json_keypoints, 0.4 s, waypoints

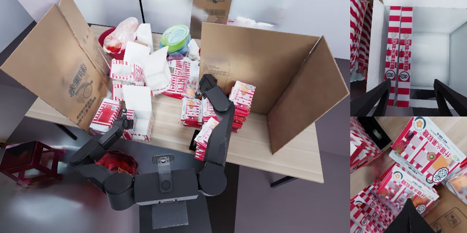R 597 -309 313, -7 12 -99, 88 47 0, 0. L 527 259 184, 47 -10 -88, -18 -98 2, 62. Camera -158 -43 1390, 50 -3 -86, -11 -99 -2
{"right": {"points": [604.9, -323.4, 432.2, 588.2, -313.8, 313.3, 605.9, -304.5, 313.3]}, "left": {"points": [470.0, 271.0, 289.1, 519.2, 218.6, 184.7, 534.2, 298.8, 183.3]}}

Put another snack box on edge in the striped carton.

{"right": {"points": [604.9, -323.4, 432.3, 588.2, -313.8, 313.5, 606.2, -304.3, 313.4]}, "left": {"points": [510.6, 145.5, 309.3, 556.9, 59.6, 228.0, 571.7, 136.0, 198.3]}}
